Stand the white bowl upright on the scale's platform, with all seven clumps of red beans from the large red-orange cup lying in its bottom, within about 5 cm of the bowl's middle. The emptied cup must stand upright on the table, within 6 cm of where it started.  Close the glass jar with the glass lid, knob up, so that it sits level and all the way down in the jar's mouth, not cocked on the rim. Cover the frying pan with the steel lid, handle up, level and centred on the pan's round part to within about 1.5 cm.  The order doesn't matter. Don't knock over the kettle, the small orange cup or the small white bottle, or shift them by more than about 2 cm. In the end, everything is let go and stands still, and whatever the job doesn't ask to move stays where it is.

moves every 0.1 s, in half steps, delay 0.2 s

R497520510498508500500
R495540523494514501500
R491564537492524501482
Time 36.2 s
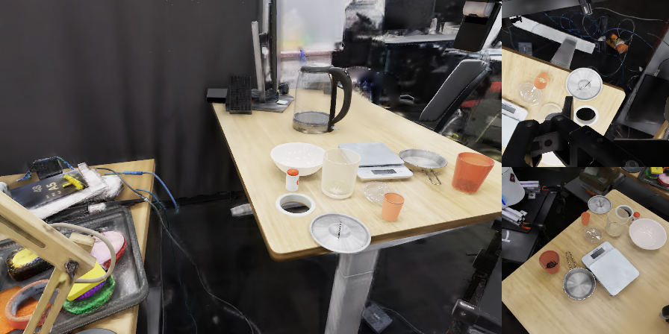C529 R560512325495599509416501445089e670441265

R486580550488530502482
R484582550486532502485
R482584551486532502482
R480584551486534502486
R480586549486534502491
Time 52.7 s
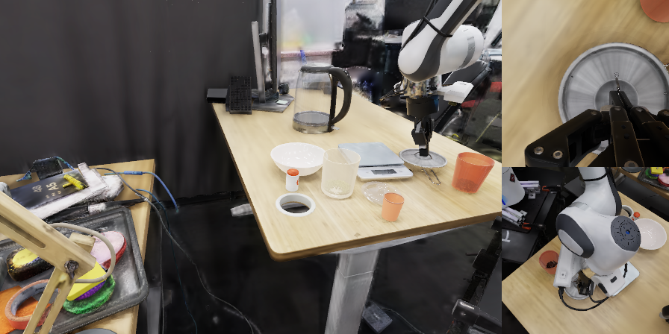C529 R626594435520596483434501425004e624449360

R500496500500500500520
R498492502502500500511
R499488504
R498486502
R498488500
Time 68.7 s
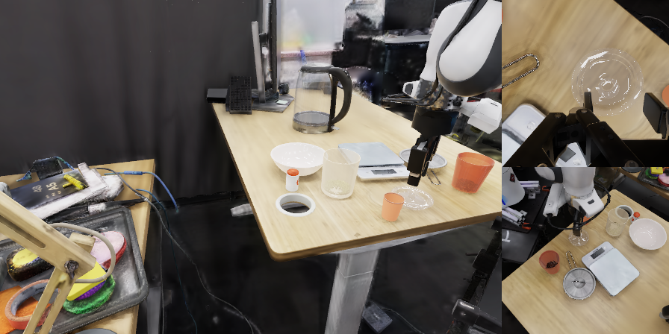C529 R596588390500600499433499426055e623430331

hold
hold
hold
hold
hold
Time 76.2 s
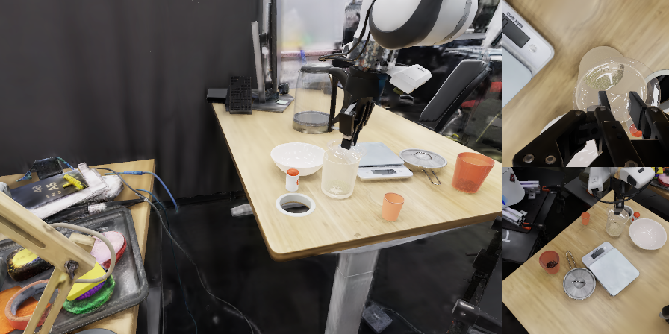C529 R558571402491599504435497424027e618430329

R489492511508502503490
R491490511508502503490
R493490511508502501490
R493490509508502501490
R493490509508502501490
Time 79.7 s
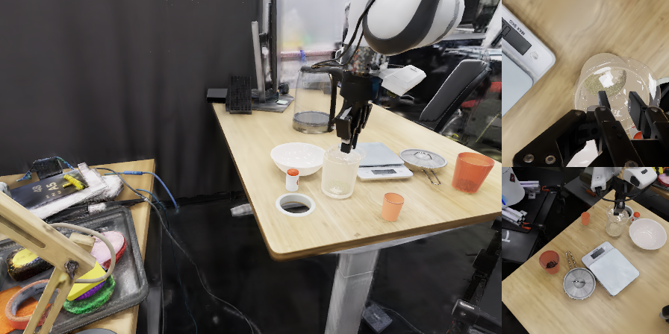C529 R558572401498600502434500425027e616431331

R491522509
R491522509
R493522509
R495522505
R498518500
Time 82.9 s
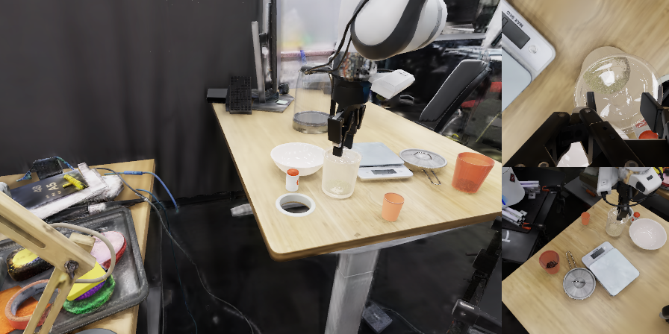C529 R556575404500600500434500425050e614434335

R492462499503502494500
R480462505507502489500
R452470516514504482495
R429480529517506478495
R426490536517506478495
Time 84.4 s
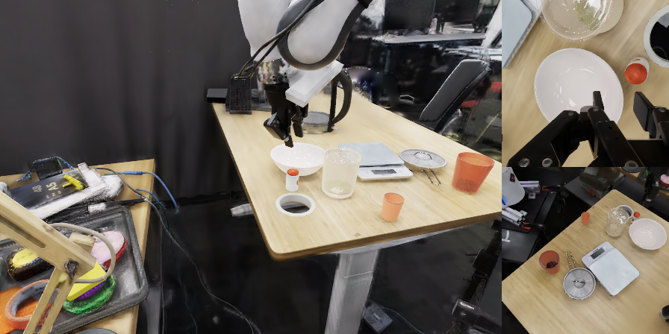C529 R527571411526593525434536434037e593445338

R463554527512504486500
R465550525511502489500
R471546522509502491500
R478544521509502491500
R486542520509502491500
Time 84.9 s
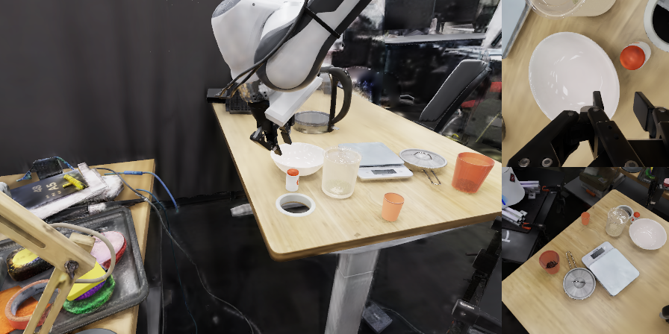C529 R521577414532590531435544438037e585453340

R488542520509502489500
R490542517509502489500
R490540517509502491500
R492536513505500493500
R493530511503500496500
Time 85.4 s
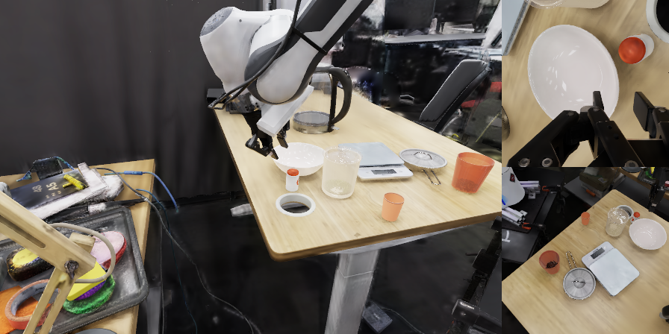C529 R520580415536587534436549441037e581457340

R495524511
R497522510
R497522508
R497522506
R497518504
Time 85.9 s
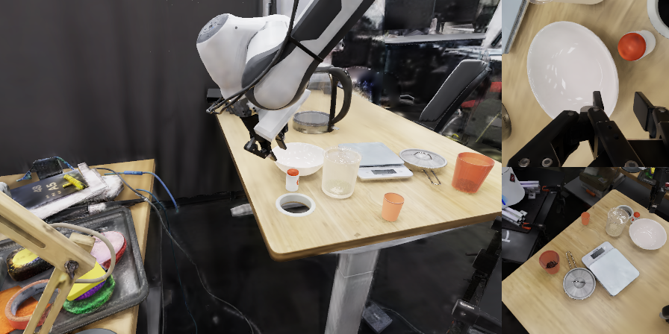C529 R519582416537586535437551442037e580459340

R496510502
hold
R500496500
R502494500
R502494500
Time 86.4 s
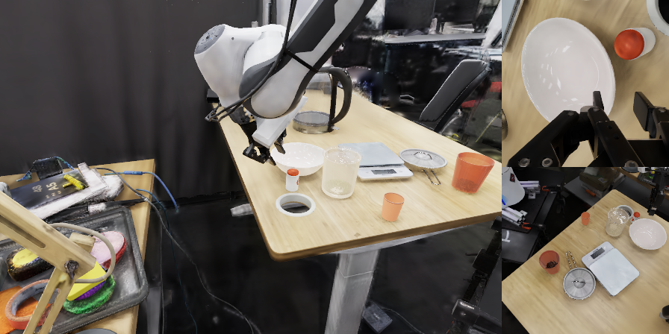C529 R519585417538585536438553442037e578462341

R504496498
R504496498
R504496498
R504496498
R504496498
R504496498
R508514501
R513532506
R517542510
R518550514
R512552515
R508552517
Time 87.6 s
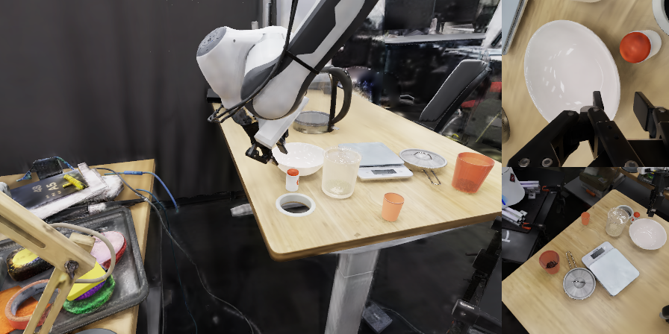C529 R520586418540585536438553443037e578463341

R504548516
R502544514
R499534510
R495526509
R493522507
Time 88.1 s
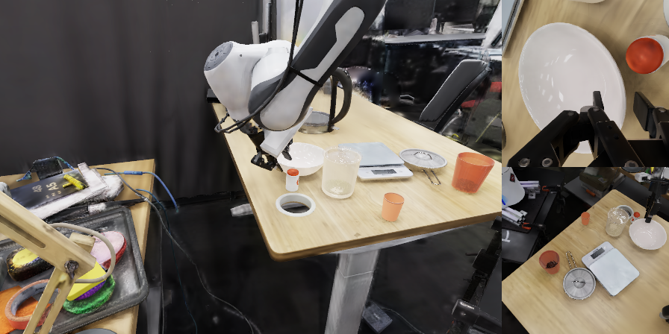C529 R524592420541584536439554443037e577465343

R491518505
R491518505501498506462
R491518505501498506462
R495518505499500504466
R498514502498500502476
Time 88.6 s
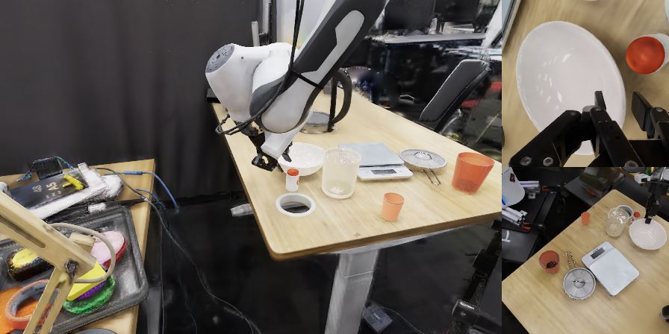C529 R524593420540584536438554443029e577466343

R498508502498500500486
R496502501500500500495
hold
hold
hold
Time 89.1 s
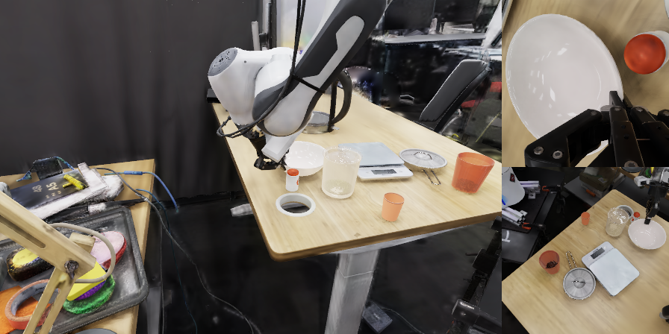C529 R524595421539585536438553442004e577467344

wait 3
R498480500
R500460500
R505448505
R512438513500498498496
R536436532498492496496
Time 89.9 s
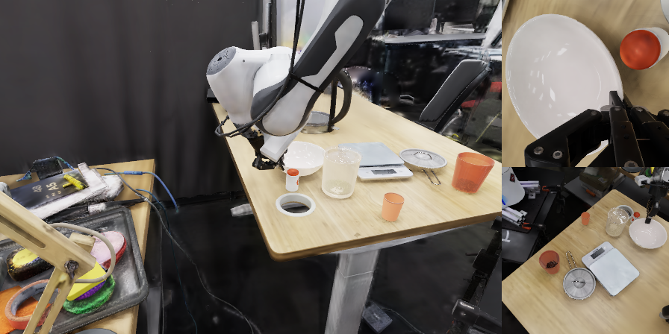C529 R522595421538585536437552442004e577467344

R557436549496486497496
R556448541496486497496
R571450535496484497496
R580450528496482499496
R592446525496478499496
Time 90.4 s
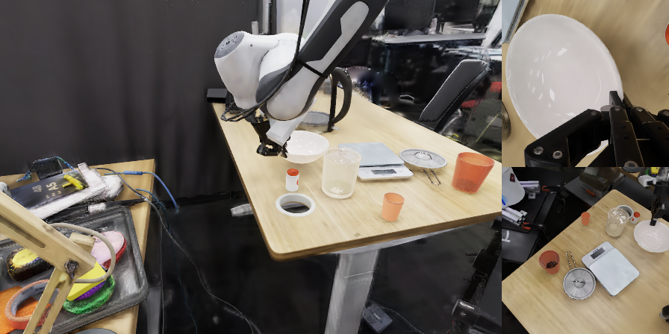C529 R526589429536585537439552440004e581464346

R576448512498482498496
R587444505498482498496
R592442496498482498496
R604438493498480498496
R589444489498484498496
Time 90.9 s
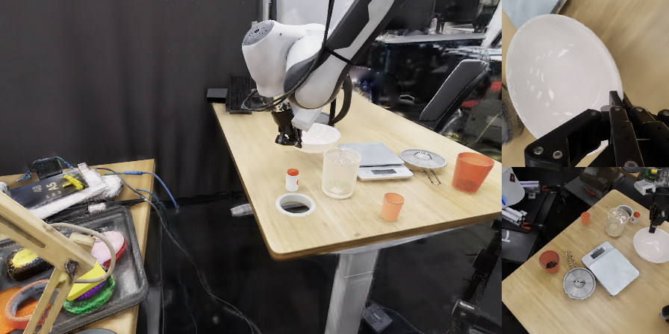C529 R535585435533586539444551434004e587458348

R596444482500484498496
R600446475500484500496
R609446470500482500496
R591452472498486500496
R597456467498486500496
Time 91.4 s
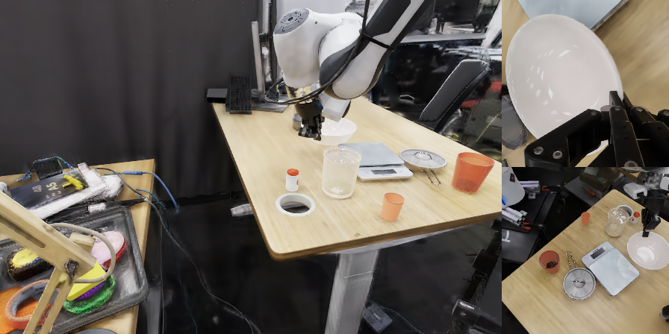C529 R548580436530586541451551430004e594450346

R598460465500484500496
R608464462500482500496
R590466464500486500496
R586476465500488502496
R577484468502490504496
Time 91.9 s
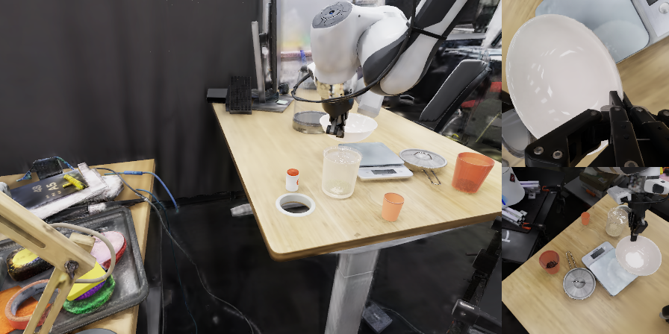C529 R565578434527586544458552425004e602442342

R573490470502490504496
R567492473502492504496
R557488476502494504496
R544488482502496504496
R532488486502496504496
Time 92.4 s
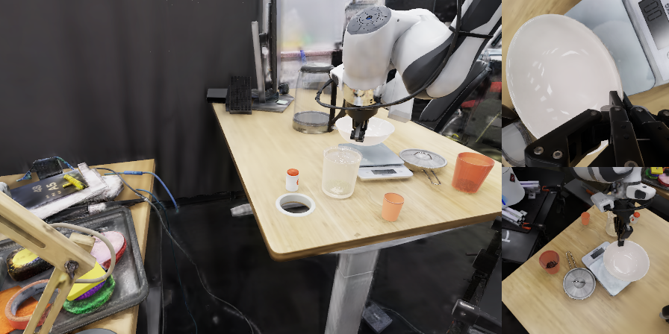C529 R576580431524585546464552423004e607439341

R527488489502496504496
R523490489
R523494491
R523496493501498504496
R522498495
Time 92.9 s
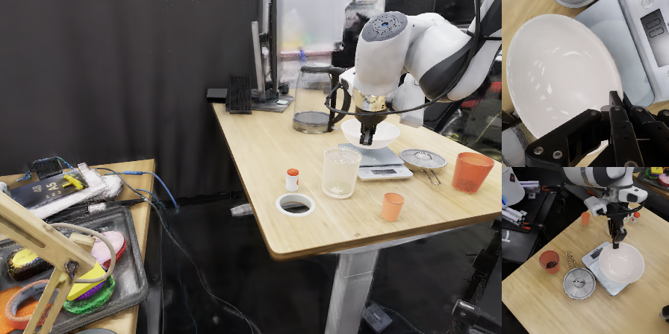C529 R580582430523585548467553422004e608439341

R520496495
R516492496
R514488496
R512484496
R512484496
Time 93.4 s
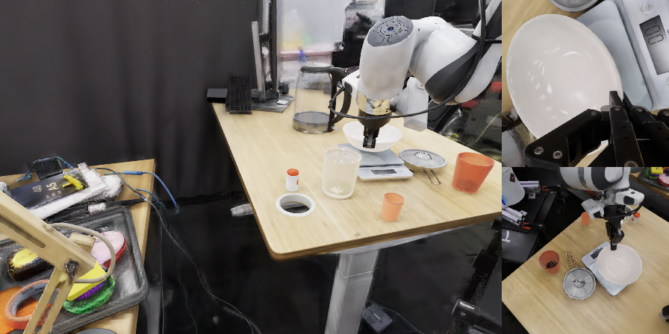C529 R582584429522585548468553421004e608439342

R512484496
R512484496
R507484495
R503484494
R499488494
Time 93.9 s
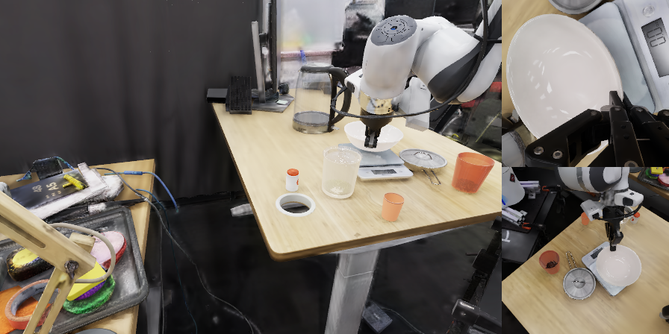C529 R583583430521585548467552421004e608439342

R497492494
R498496496
R500500500
R502502502
R502502504
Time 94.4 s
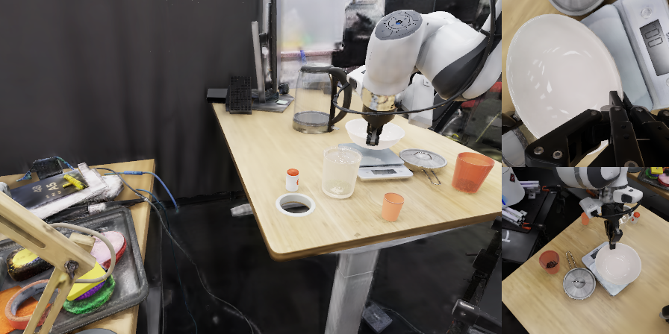C529 R583581429520585548466552422004e609438340

R502502504
R502502504
R501502504
R501502504
R501502504
R500502502
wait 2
R498502502
R498502502
R498516502
R496532502
R496538502
R495540505
R493536507
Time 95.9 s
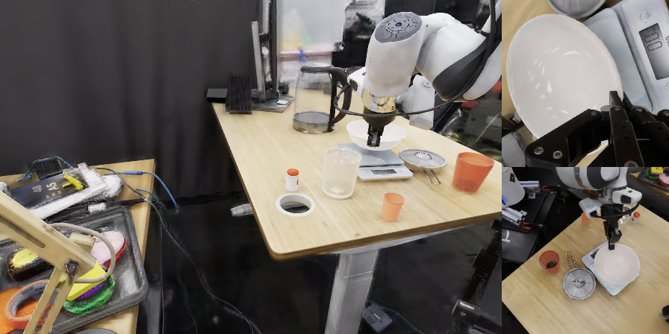C529 R584583428521585548467552422004e608438341

R493530509
R493520509
R493512507
R493508507
R493504505
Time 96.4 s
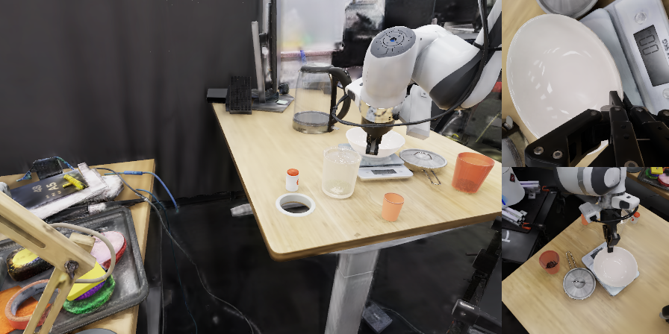C529 R584588428523585548467553422004e606441343

R492504503501498504528
R494504503501498504528
R494506501501498504525
R498510496499498504516
R499510494498500502507
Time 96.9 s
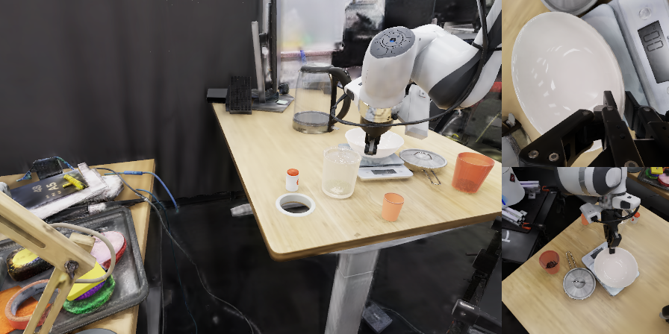C529 R583587430522584549467554422020e606442344

R501510496
R499506496
R500504498
hold
hold
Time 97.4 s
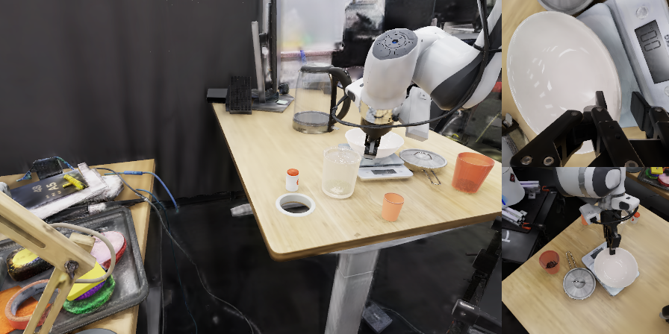C529 R583588429521585549467553422032e605442344

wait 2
R497486492
R494472485
R493462479
R494456472499500496500
R510460466495498489500
R525468462491494479500
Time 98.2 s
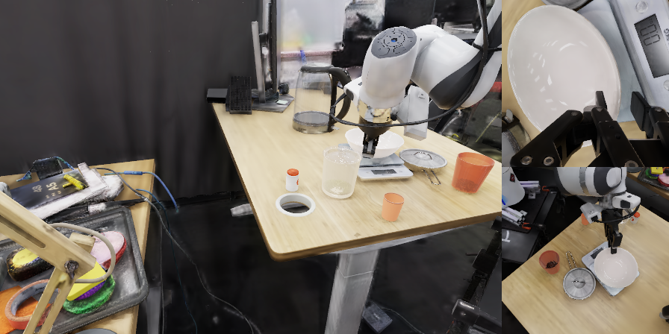C529 R582588429520585549467553422032e605442344

R545474454488492467513
R558478448485488460513
R567480441480488454521
R572478436478486450512
R578478434475486449521
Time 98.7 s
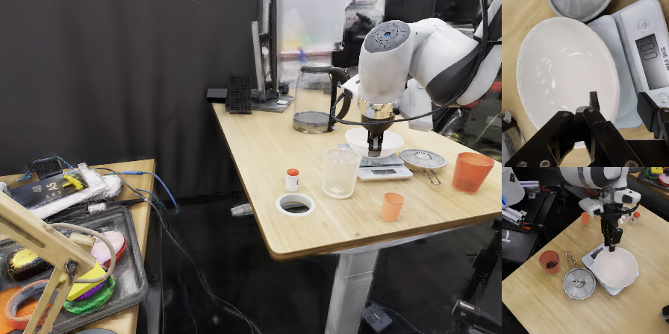C529 R585584426529583547478554418045e606439340

R580478431475486449513
R584478431473486449522
R586478431473486449515
R586478431471488449522
R586476431471488449515
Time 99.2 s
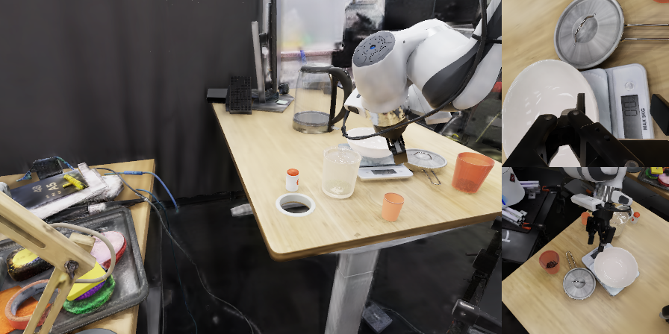C529 R598583419550576541501547412070e606438338

R584476431469490449507
R582478431470490451500
R559482444475494465500
R554486449478494467500
R548488451478496469500
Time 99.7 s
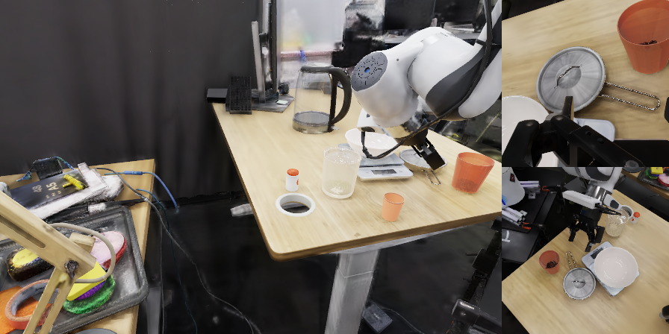C529 R611581411567565537519532407089e605438337

R548490453478496469500
R535494459483498476500
R531494462483498476500
R530494464483500478500
R528492466483500478500
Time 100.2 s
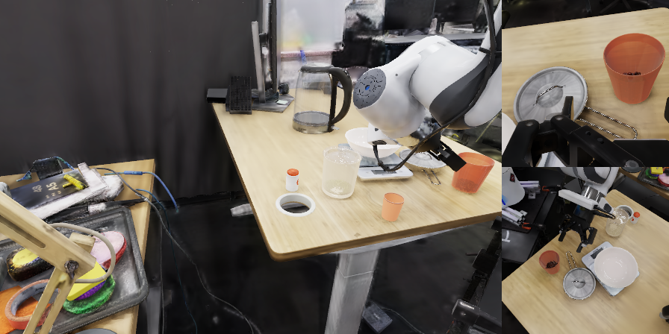C529 R620580407576556534529519406089e603439337

R526492468483500478500
R524492469483500480500
R522494471483502478500
R523496475481502476500
R515496478484502482500
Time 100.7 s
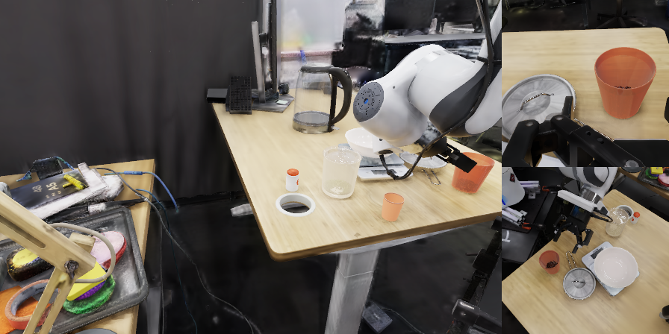C529 R624580405580549533533510406089e601441338

R508496481488504487500
R504494481491504491500
R502492482493504493500
R502490482493504493500
R502490482493504493500
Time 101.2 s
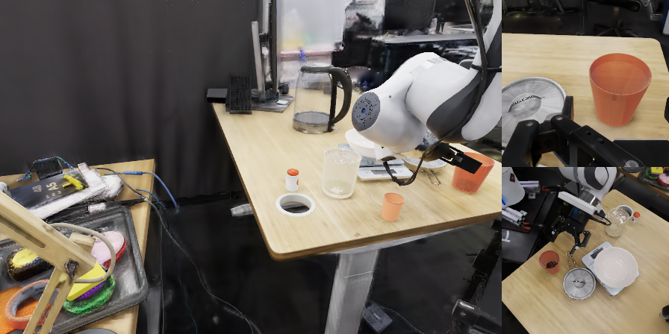C529 R626581404583545532534504406089e599442340

R502492486493504495500
R501496492
R501498496
hold
hold
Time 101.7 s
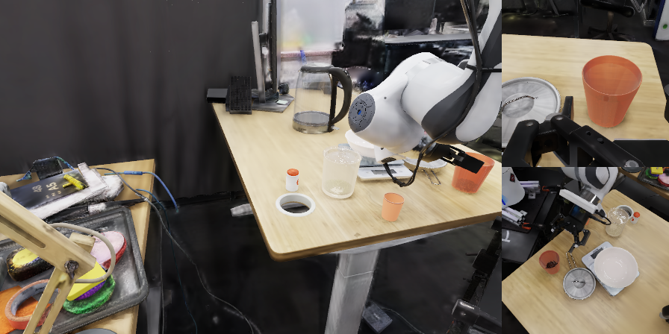C529 R626580402585544530533500406089e599442339

hold
R517516506
R530530510
R544540516
R553548523
R554548529502496504500
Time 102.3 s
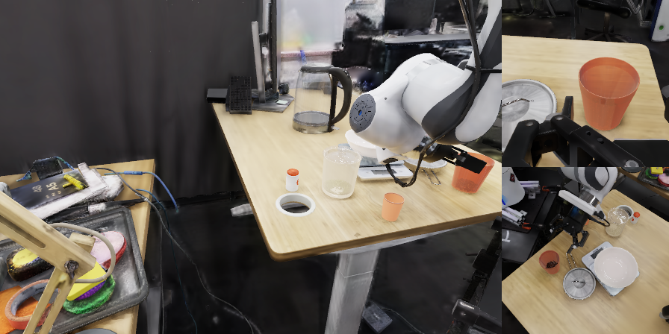C529 R628580401586543528531499405089e599443341

R552544532504496503500
R548540530505496505500
R544536529505496505500
R534530526505496505500
R527526523507494505500
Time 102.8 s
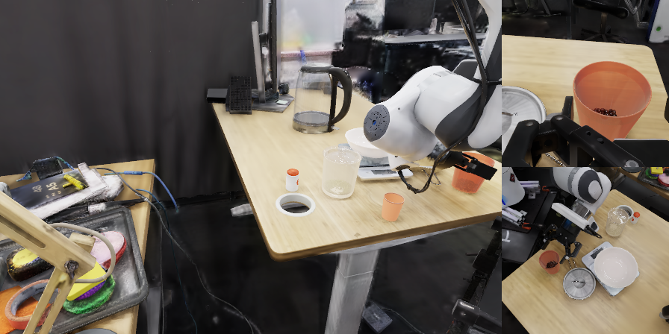C529 R637586404587543526530497405089e599446346

R514520518507494505500
R506516515504494503500
R502514512504494503500
R502512512505494505500
R502512512505496505460
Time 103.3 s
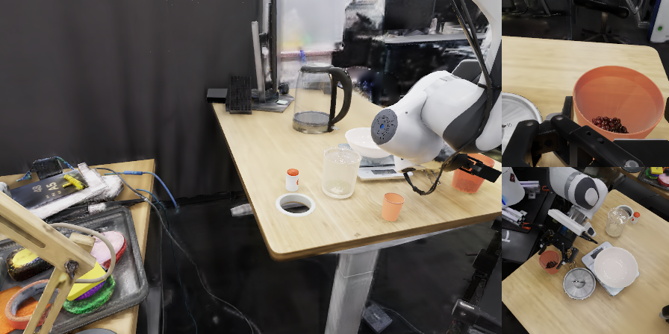C529 R642589406586543526530497405089e599448348

R502510512505496505460
R503508508504496503460
R502506504502498502460
R500506500500498502460
R499506496500498502460
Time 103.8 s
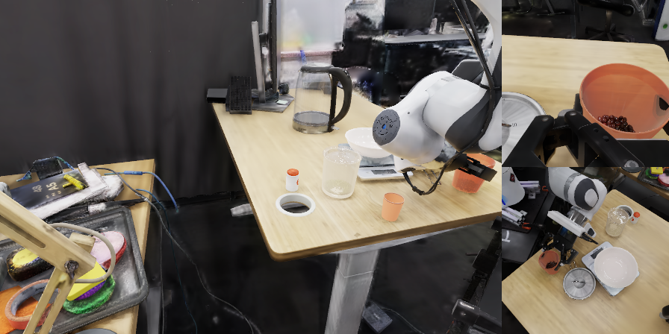C529 R642589407585544528532500405071e599449349

R498506496500500502460
R498506496
R498506496
R498506496
R498506496
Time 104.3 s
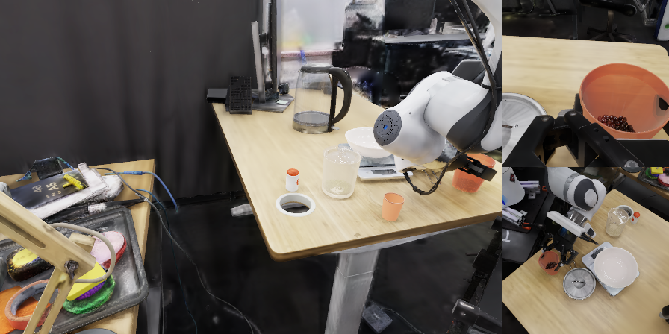C529 R642589408585544529532500405071e600448348

R498490496
R498474496498500502490
R488454500491498511490
R478436503484496518490
R455410508475494527490
R437390510470496532490
R426390505468498534490
R422400502468498534490
R423416494470496530490
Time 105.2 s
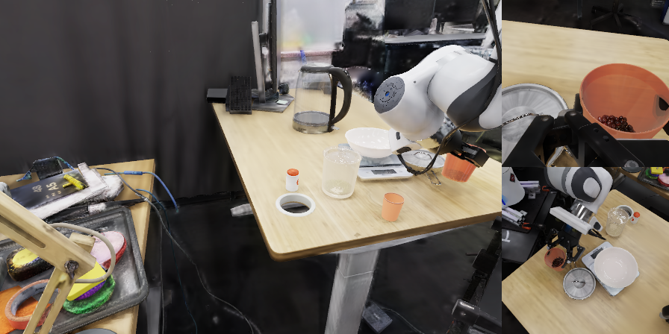C529 R636584411579554528536497407071e605442343

R420434492471496528490
R415446497471496526490
R410454504471496526490
R407460510471496526490
R403466514471494528490
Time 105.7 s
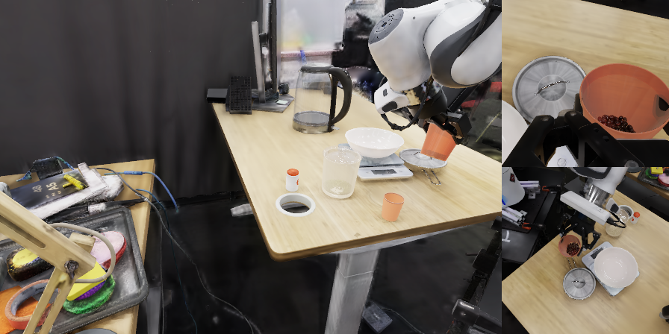C529 R619571413565574519539489409071e615432333

R403470516471494528490
R404478522469494528490
R403488527469494528490
R407496528469494526490
R408508534467494526490
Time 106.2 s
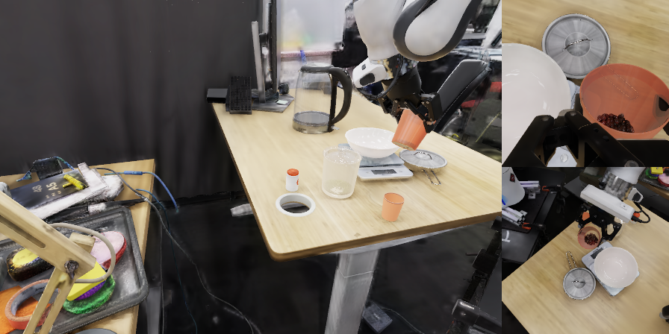C529 R602567417550586510544485412071e615432333

R412516534467494526490
R419518533467494524490
R440512520474496517490
R448512517474496515490
R453510512476496515490
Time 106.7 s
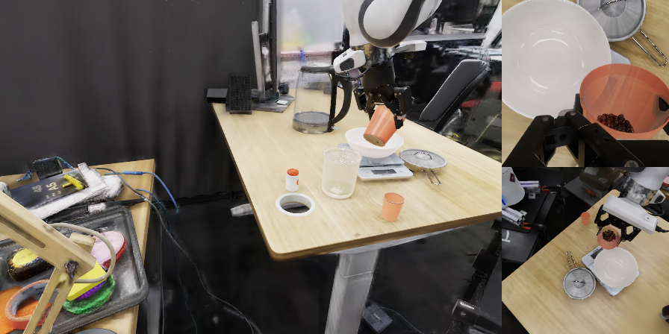C529 R588569425535594500549482415071e612436339

R457506510476494517490
R461504507476494517490
R464502503478496515490
R466500500479496513490
R469496494481496510490
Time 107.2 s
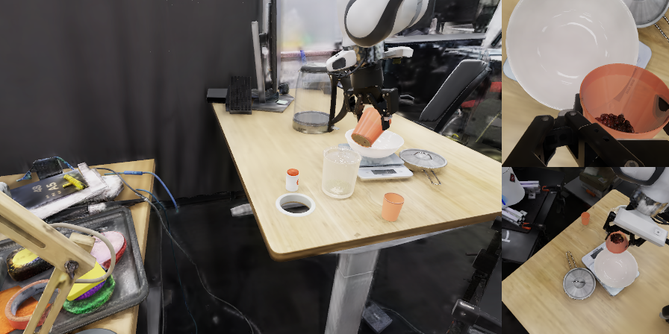C529 R583572430528596494552480417071e611441346

R471498492481494512490
R473498491480494515490
R475500493478494517490
R477498493480496515490
R478494489483496512490
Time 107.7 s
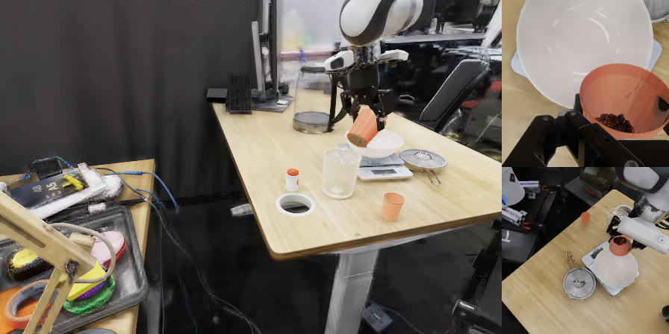C529 R581574433524597490553479418071e611443349

R476492485485496508490
R475488479485496508490
R473486479487496508490
R475486479487496508490
R482488484489496505490
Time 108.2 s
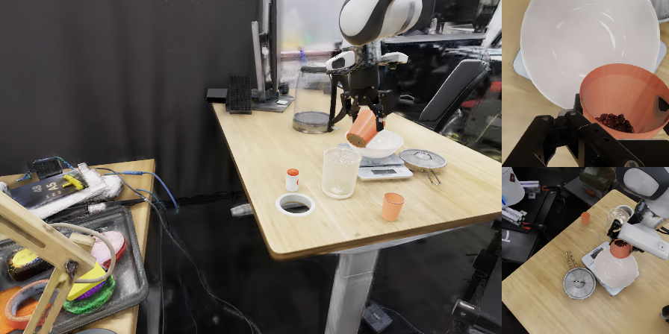C529 R581575434521597487554478419071e611445351

R491492489492498503490
R497496494
hold
R502502498
hold
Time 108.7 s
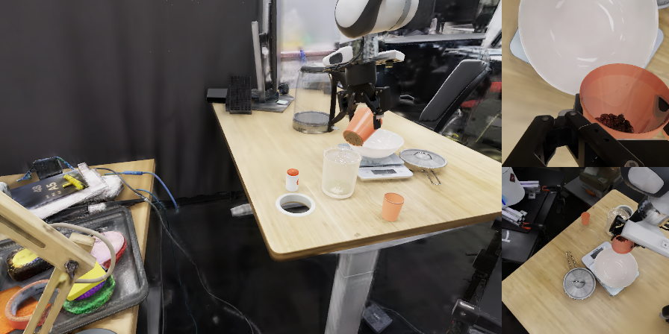C529 R578573432518597483556475421071e612445352

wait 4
R500504500493500509490
R500506500486500516490
R504510501475500525490
R507512507470500532490
R507514511466500537490
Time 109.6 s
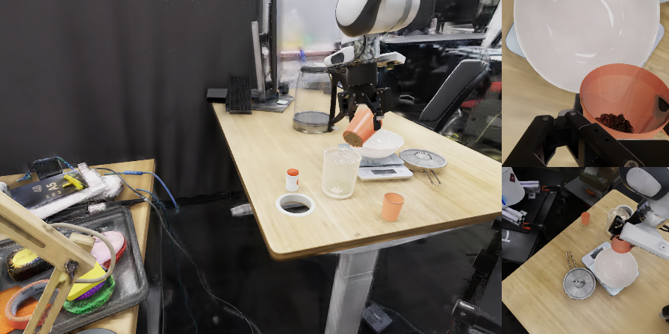C529 R578574431514597478557474422071e613446353

R504516516465498541490
R502516516463498541490
R500518516463498541490
R498518518467498539490
R499520520468498536490
